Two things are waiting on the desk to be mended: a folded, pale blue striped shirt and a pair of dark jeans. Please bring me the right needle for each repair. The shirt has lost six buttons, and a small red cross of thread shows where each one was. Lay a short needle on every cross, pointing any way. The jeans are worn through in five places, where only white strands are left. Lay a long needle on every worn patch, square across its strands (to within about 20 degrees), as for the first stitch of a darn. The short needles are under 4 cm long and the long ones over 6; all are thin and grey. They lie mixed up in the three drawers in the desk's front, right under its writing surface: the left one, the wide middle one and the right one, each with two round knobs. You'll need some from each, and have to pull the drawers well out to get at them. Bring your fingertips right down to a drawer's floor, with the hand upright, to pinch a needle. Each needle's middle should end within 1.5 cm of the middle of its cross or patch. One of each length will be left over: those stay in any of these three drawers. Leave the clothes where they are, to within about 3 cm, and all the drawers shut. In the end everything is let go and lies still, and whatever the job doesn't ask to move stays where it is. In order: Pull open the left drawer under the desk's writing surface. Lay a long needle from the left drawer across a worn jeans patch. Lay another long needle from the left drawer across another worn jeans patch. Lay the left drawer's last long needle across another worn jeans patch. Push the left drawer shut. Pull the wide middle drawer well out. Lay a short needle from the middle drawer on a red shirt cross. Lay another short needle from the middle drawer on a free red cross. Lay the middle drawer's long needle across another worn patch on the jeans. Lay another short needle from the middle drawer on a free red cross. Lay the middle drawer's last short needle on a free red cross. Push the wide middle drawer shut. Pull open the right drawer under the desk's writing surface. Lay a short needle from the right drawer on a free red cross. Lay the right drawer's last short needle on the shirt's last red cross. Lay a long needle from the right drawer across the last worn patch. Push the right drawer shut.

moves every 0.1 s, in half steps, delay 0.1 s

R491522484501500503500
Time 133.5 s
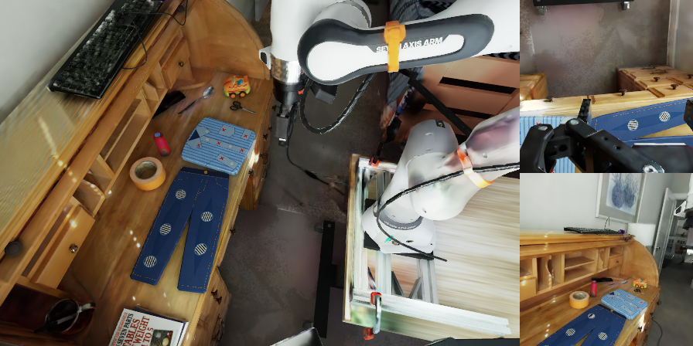C558 R518649373503599483472485405088e628568345

R482544469500500504500
R474564453501498509500
R469574442501500509500
R468576440501500509495
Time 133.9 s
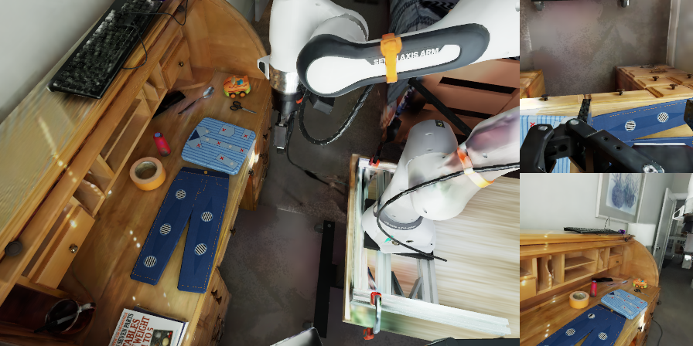C558 R515656368500599484475485405088e628568345

R467576442501502509495
R467576444500502511493
R467576444500502511500
R467576444500502511500
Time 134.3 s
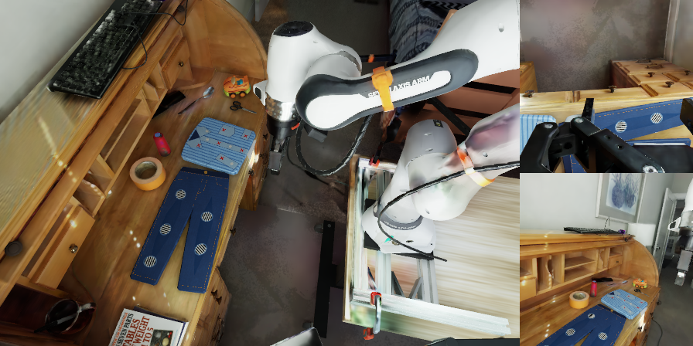C558 R511667360496599485476484404081e626568345

R467576444501504509500
R465576443501504509500
R465576443501502509500
R465578443501502509495
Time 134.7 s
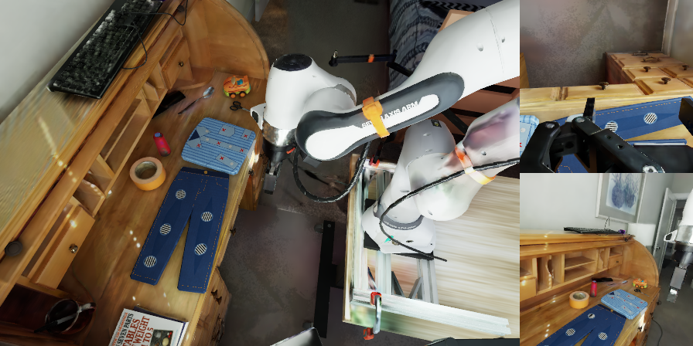C558 R507678352491598485478484404081e622566346

R465578443501502509495
R465580443501502509495
R465580443501502507500
R465580443501502507500
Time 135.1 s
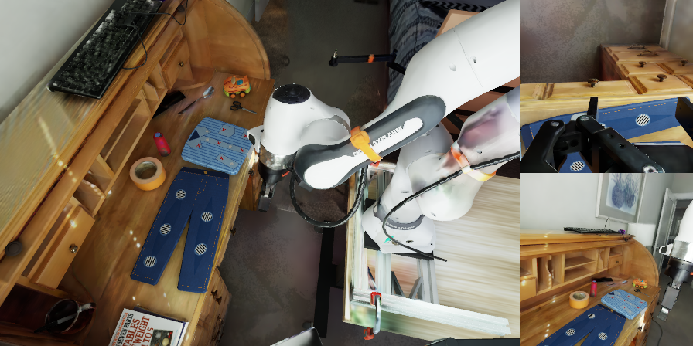C558 R504687345487598486479483404075e615565347

R463580442501504507500
R460580443501504507500
R460580443501504507500
R460580443503504508495
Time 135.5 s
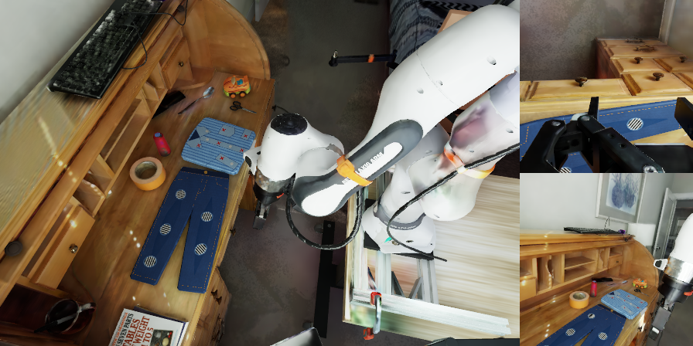C558 R499699336482598487480484403075e601564347

R458582442504504506495
R455580441504504506495
R451580440504504506500
R445580439506502507500
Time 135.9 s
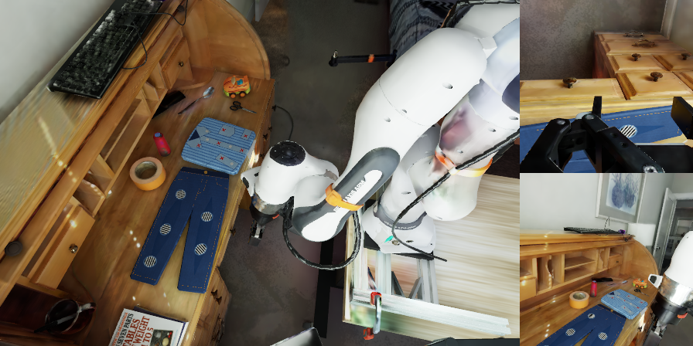C558 R495709329478597491480486403068e586565345

R445580439506504507500
R445582439506504507500
R444582441506506507500
R441582442508506507500
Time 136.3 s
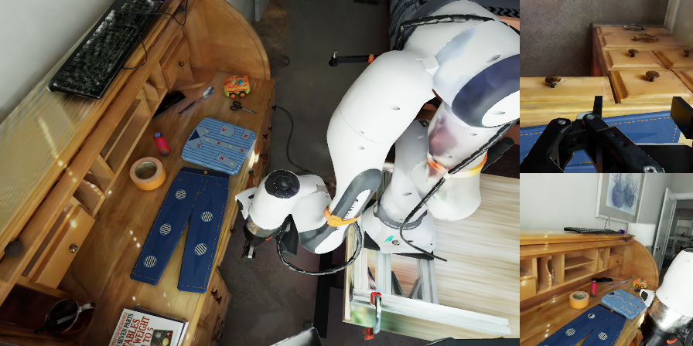C558 R490719321475597494480489403068e571570341

R439580443510504506500
R437580442512504507495
R436580444513504510495
R435580448513504510500
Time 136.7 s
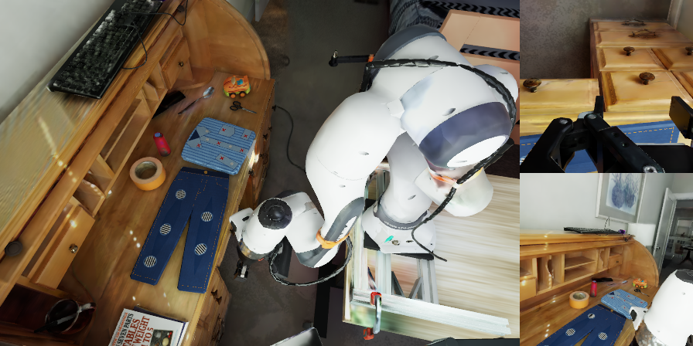C558 R484729312473596499479493402063e561577329

R435580448513504510500
R434582450513504512500
R432584454511504511500
R434588461509504510500
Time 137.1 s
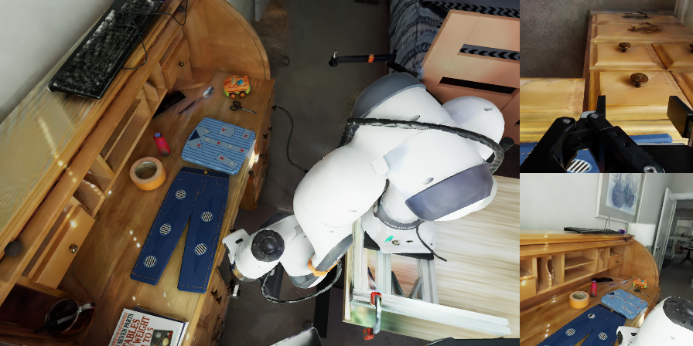C558 R479738305471596504478497402063e555586316

R435592468509504510500
R438590477505504509500
R444584484503504508500
R453572488502504505500
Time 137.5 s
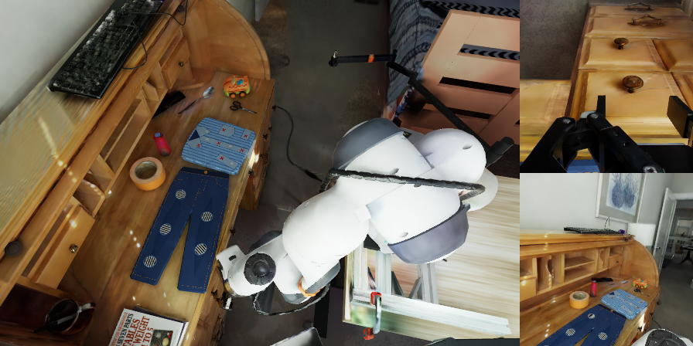C558 R472751301468595508478501403063e550598305

R463552490
R469542492
R471536493
R474534496
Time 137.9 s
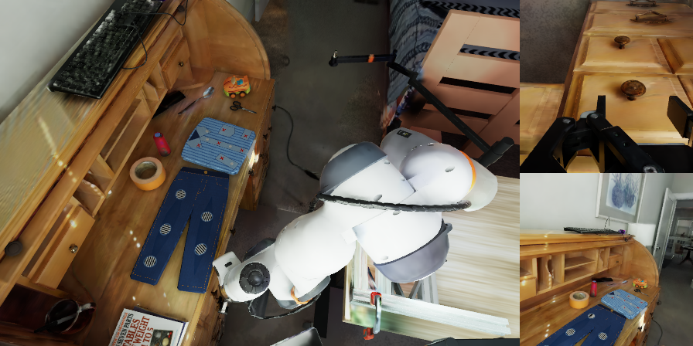C558 R469758300468594510478503403063e546605302

R475532497495502502500
R477530497495502502500
R478530496
R478528496
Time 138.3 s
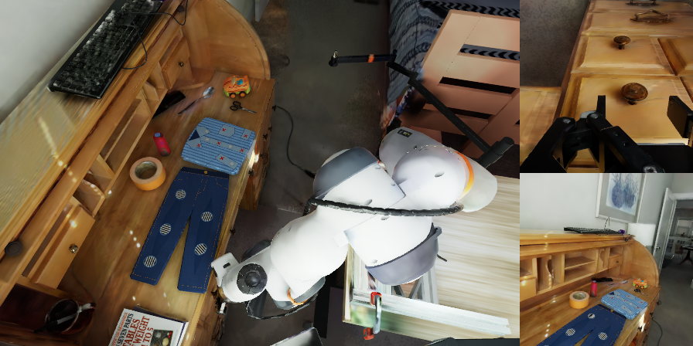C558 R468761301468594510477502403063e544608302

R481526494
R483520495
R484516496
R485510494
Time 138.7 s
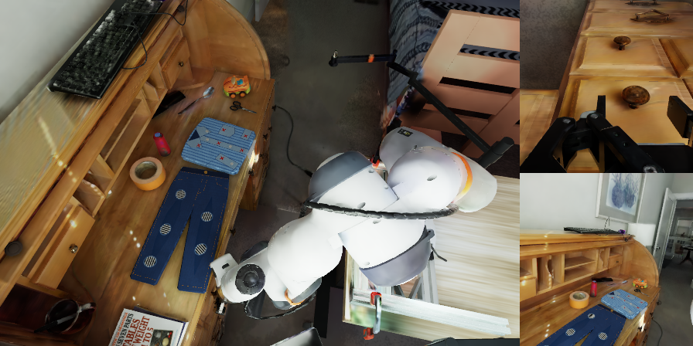C558 R467763301468594509477502403063e543610302

R487508495
R487508495
R487508495
R489508496
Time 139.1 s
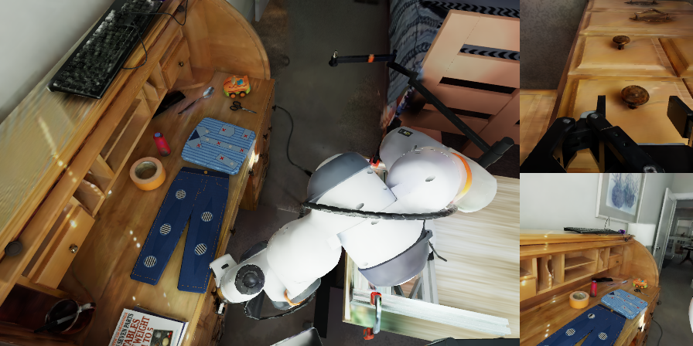C558 R466764300468594509477501403063e543611302

R492506499
R496504499
hold
hold
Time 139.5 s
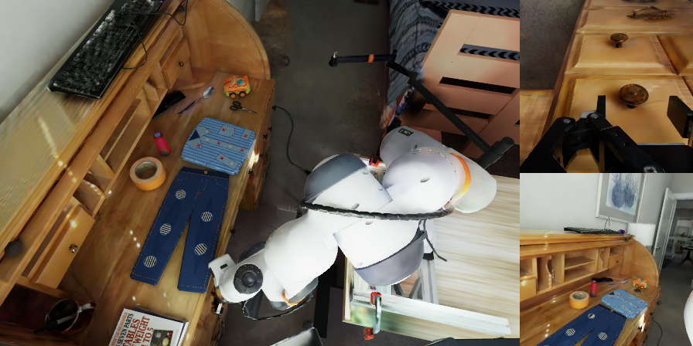C558 R465765300467594508477500403063e542612302

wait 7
R497510501
R495522502
R493536501
R488546502
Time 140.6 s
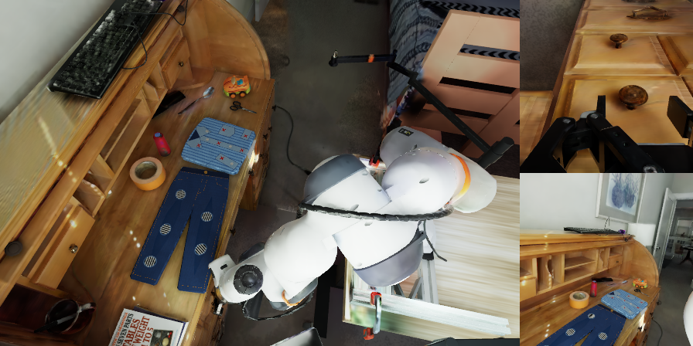C558 R465766300467594508476501403063e541614302

R487546501500500500487
R485542500499500502487
R485530500499500502490
R487520499
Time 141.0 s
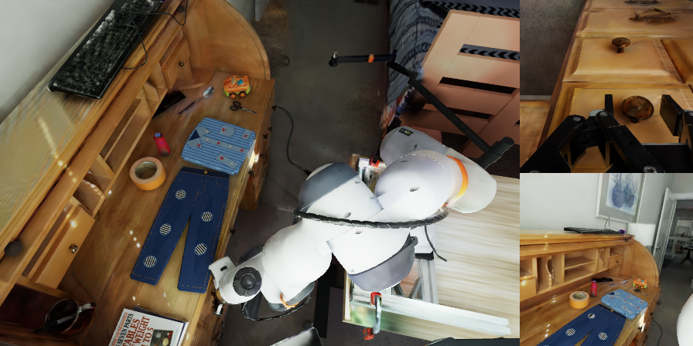C558 R464771301467594509477501403049e540618301

R490512498497500501460
R493506497498500499460
R494504498498500499460
R496504500500500500460
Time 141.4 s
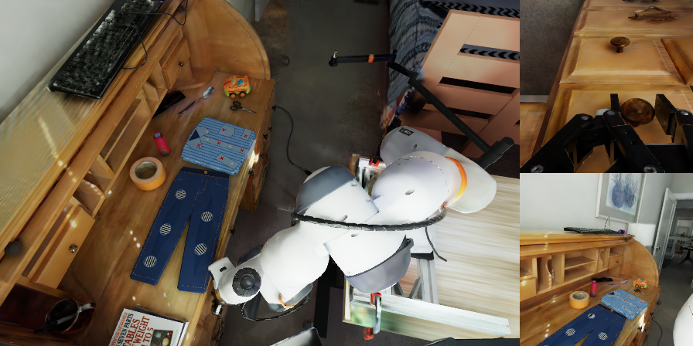C558 R463772300467594508476500403034e539619301

R497504501500498500466
R497504501500498500466
R497504501500498500466
R497504501
R497504501
R497504501
R497504501
R509504499
R519504495
R545504490500498496490
R569504484497498490490
R595504478495498485490
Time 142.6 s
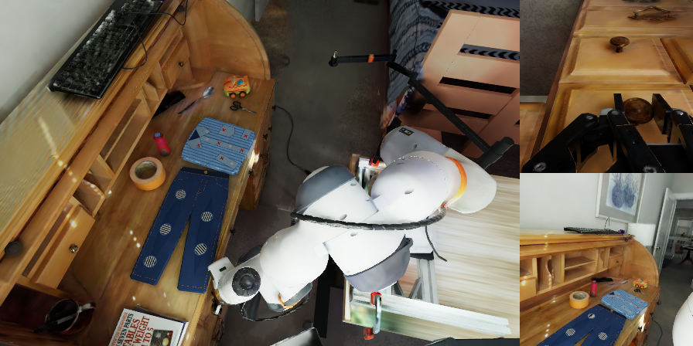C558 R463772300467594508476500403034e539619301

R621504471496500479490
R640504468494500472490
R651504466496498468490
R655504463494498465490
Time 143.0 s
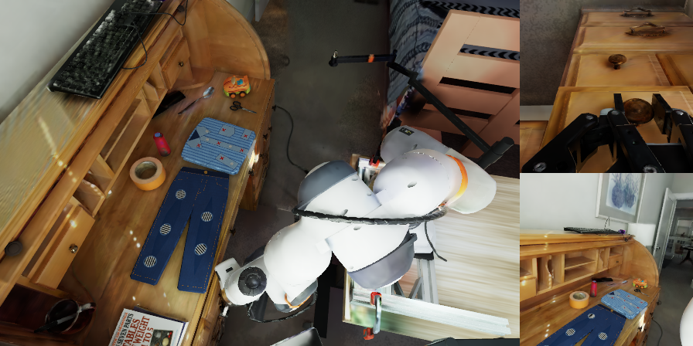C558 R472772298471596506476499403034e539616303

R657504463497498464490
R657504463497496464490
R657504463497496464490
R657504463497496464490
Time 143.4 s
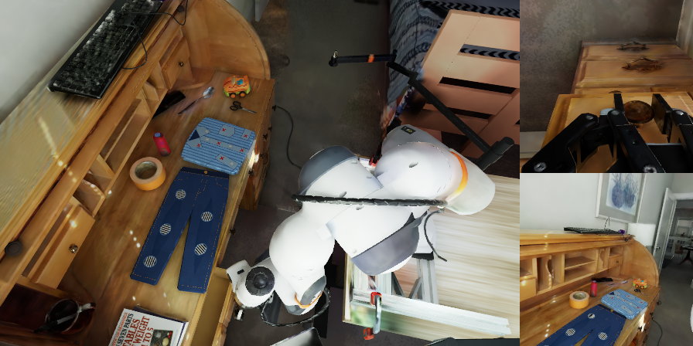C558 R486772295482598503475498403033e539611307

R654502465497494464490
R654502465498494467490
R652502464497494469490
R651502466500494474490
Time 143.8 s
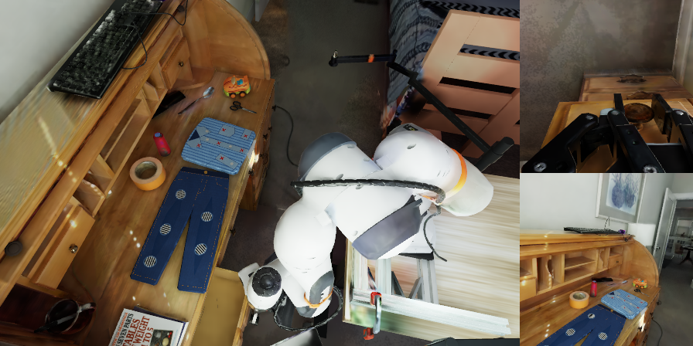C558 R502772291495600499474498403033e539606311

R651502466500494478490
R650502465501494481490
R650502465502496484490
R644502467501496487490
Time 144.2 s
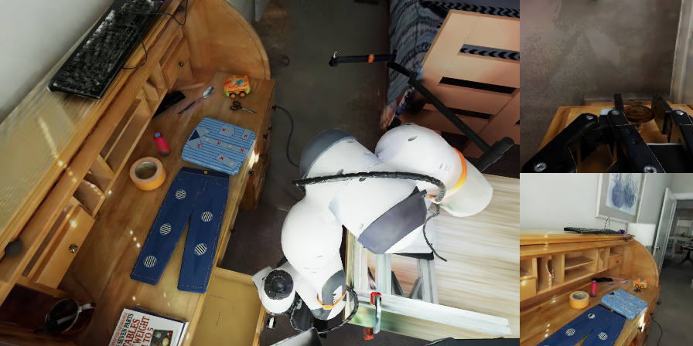C558 R516772288503600498476498403033e541604311

R640502468502498490490
R628502471503498493490
R616502473502498494490
R605502475504498495490
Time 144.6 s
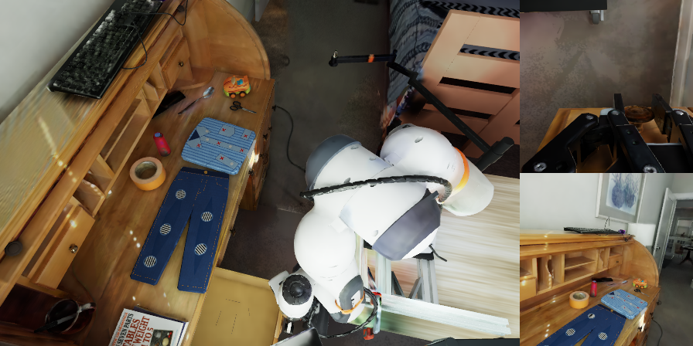C558 R529772285505600497476498403033e543604307

R600502477
R580502482
R563502487
R548502489
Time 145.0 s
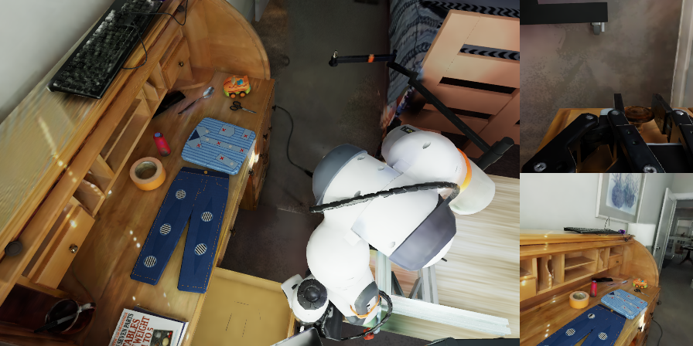C558 R537772283506600498476499403033e546603304

R538502491
R517500496501498496517
R497500501501498496517
R497498501501498496517
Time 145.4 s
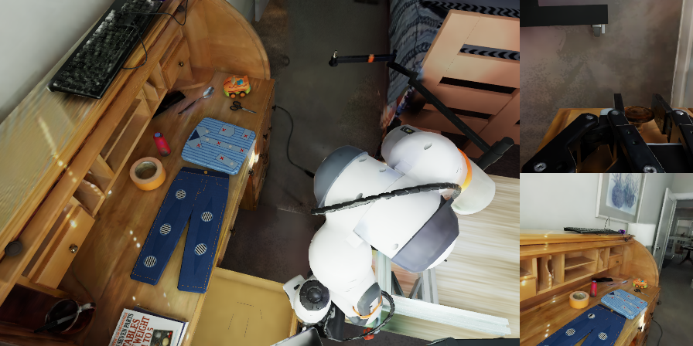C558 R537772282506600497476499403040e546603304

R500496506503498497509
R509450514504498495500
R509402514504496495500
R509354516501498492489
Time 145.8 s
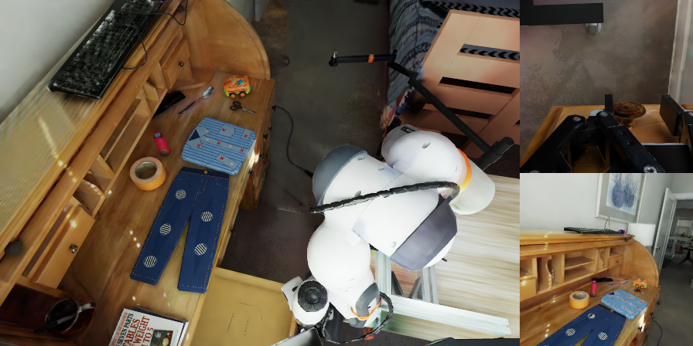C558 R535771281506600496475498403050e547602306

R507316516499496493489
R513342520499496493487
R496366537503496499495
R482392545507496503500
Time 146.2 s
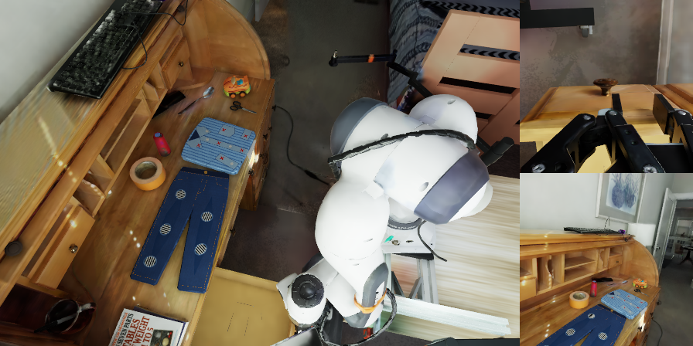C558 R531750278507599492475494403033e553586317

R462430541510496506500
R448456538512496509500
R437478535513496512500
R431494528514496512500
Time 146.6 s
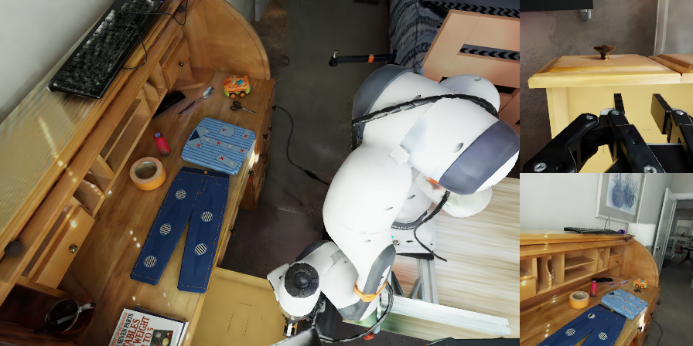C558 R520742282500600494475494403033e559580322

R429500521514498512495
R428506514514498512495
R431510511514500512500
R440512510513500510500
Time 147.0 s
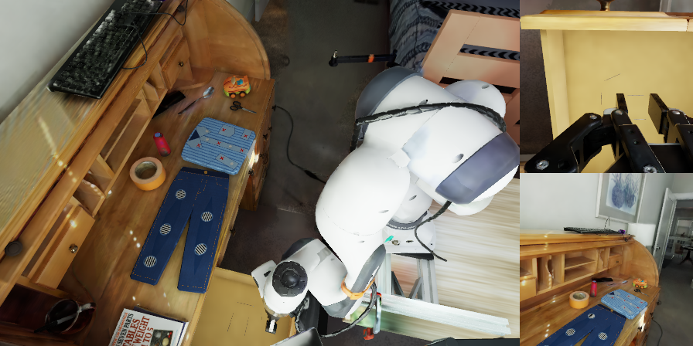C558 R506741283492600497477495403028e559581319

R451514510512502509500
R473512509511502504500
R479510509509502504500
R484508507509502504500
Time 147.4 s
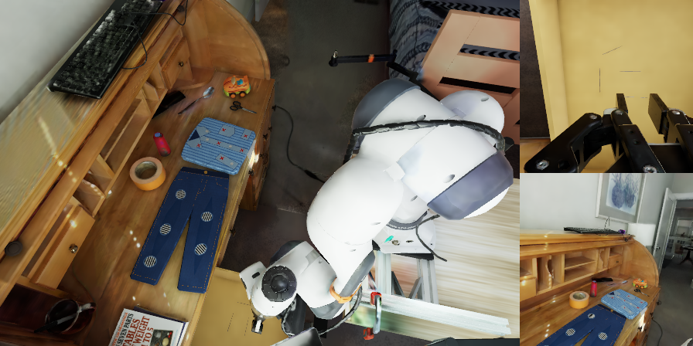C558 R499742284487599500477497403028e558583316

R486506507507502503500
R489506506507502503500
R491506507507502503500
R493506508507502503500
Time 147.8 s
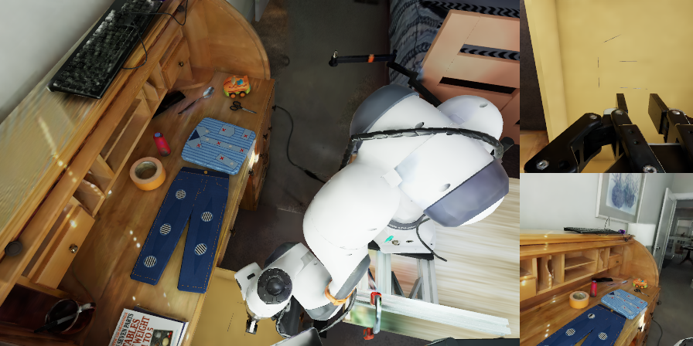C558 R495742284485599501477497403028e557585314

R493506506507502503500
R493504506507502503500
R500504506506502502500
R504504506
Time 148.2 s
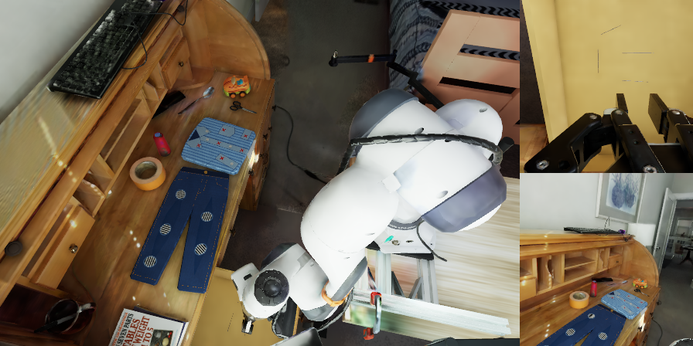C558 R492742284483599502477498403028e557586313

R510504506
R511504504
R513502505
R513502505
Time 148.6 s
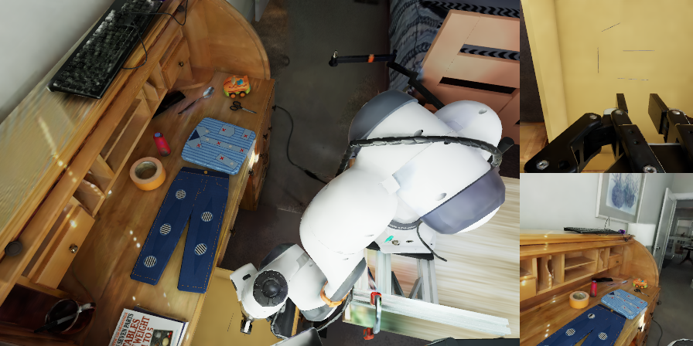C558 R491742285483599502477498403028e557586312

R513502505
R511502504
R510500506
R509498506
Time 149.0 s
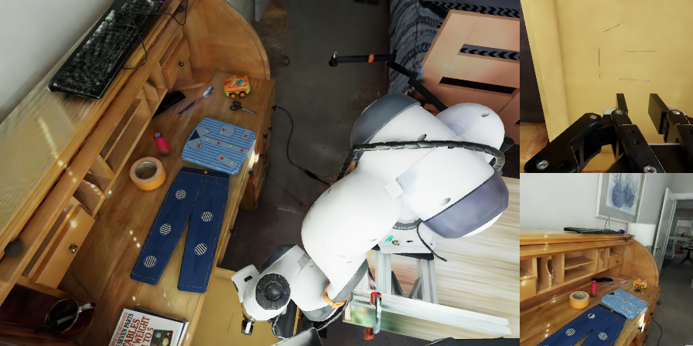C558 R492743284483598504477499403028e557586311

R506498507
R503496503
R502496501
R502496501
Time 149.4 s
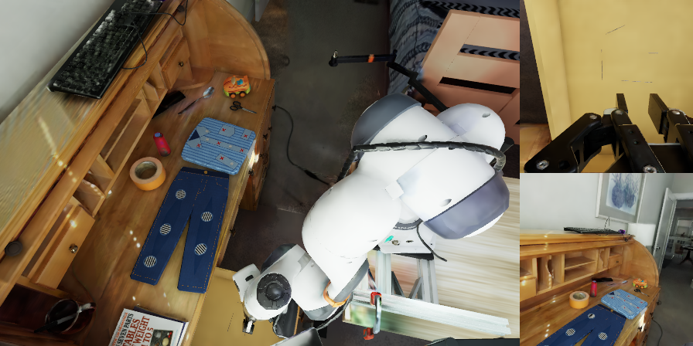C558 R492743285483598504476500403028e558586311

R502496501
R502496501
R502496501
R502496501
R502496501
R502496501
R502496501
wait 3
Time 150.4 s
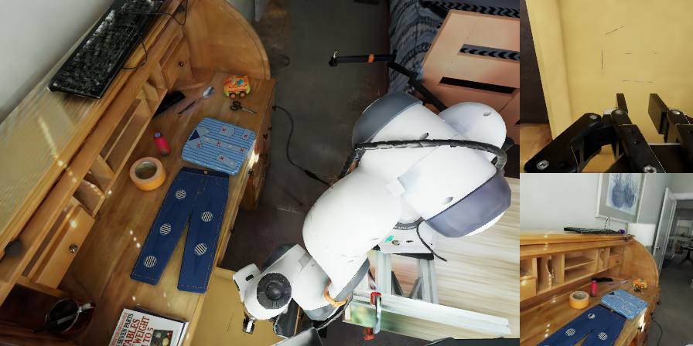C558 R493743285483598504476500403028e558586312

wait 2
R495526507497498490500
R490550515497498480500
R482570523494498476500
R468584526494498476500
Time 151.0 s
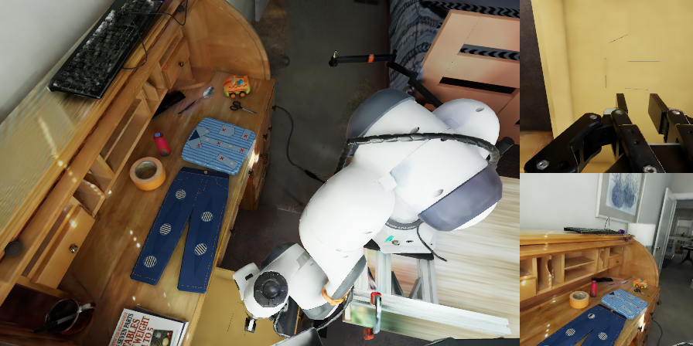C558 R494745288490599504477501403028e553588315

R466598521495498481500
R469608513494498483500
R472612506496498490500
R474612505494498493500
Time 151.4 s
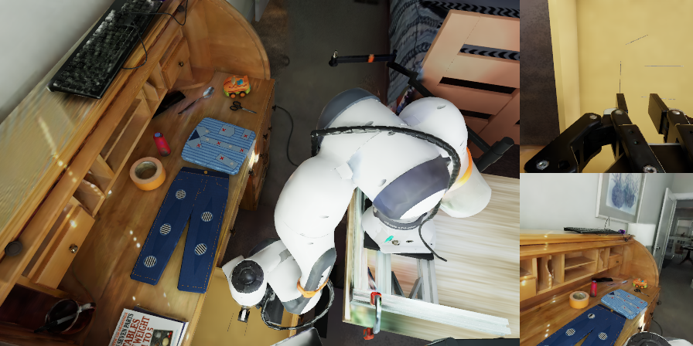C558 R491756293499600502478502403028e543594320

R475612503
R475608499
R475590492495500502500
R479582487495500502500
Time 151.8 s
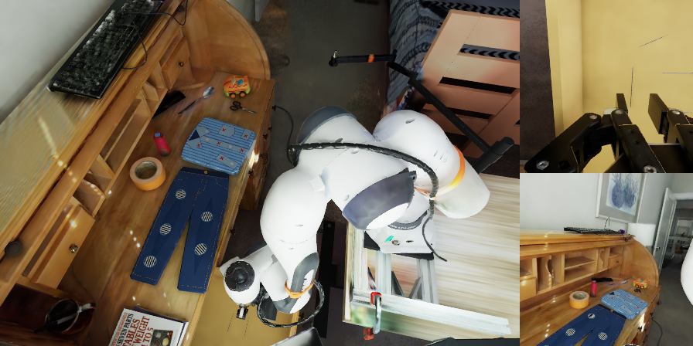C558 R490766296502600503479503402028e537602320

R480574486494500504500
R482568486494500504500
R484562487494500504500
R483556489494500504500
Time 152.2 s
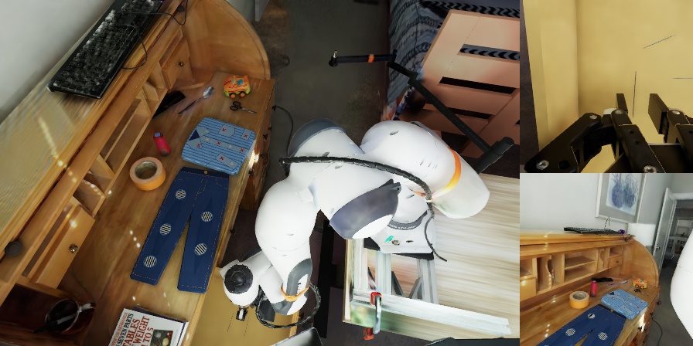C558 R490774296502600502479503402028e534609319

R483550489496500505500
R483548489496500505500
R485544490496500505500
R486542492496500505500
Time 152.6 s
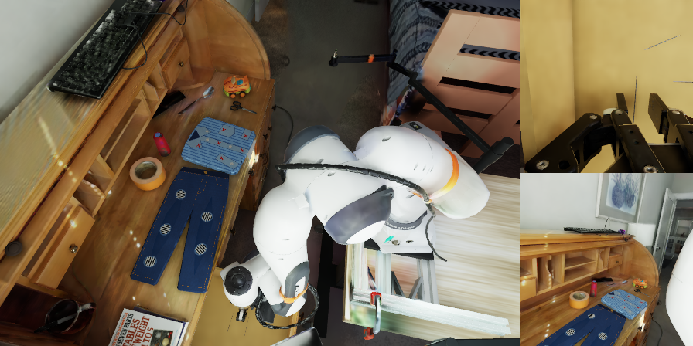C558 R489777295502600502479503402028e532612318

R486542492496500505500
R486542492496500505500
R486538492496500505500
R486534492496500505500
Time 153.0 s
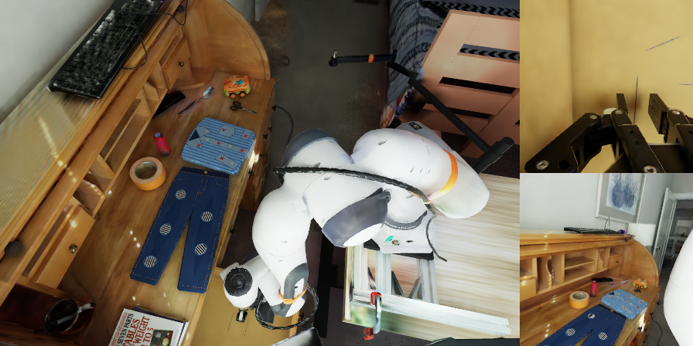C558 R489779295502600502479502402028e531614318

R486530492496500505500
R486528492496500505500
R490526494
R493518495
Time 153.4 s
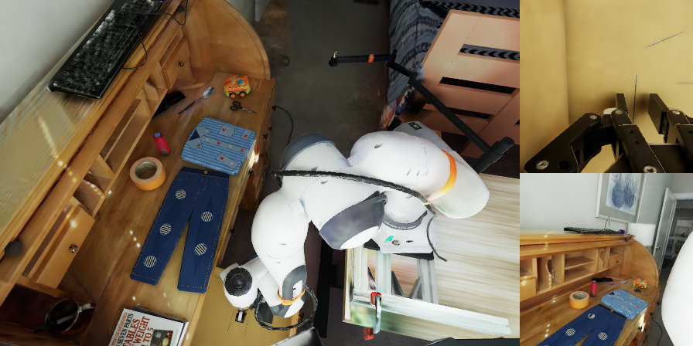C558 R488781295501600501479501402028e531616318

R497510497
R501506498
R503506499
R503506499
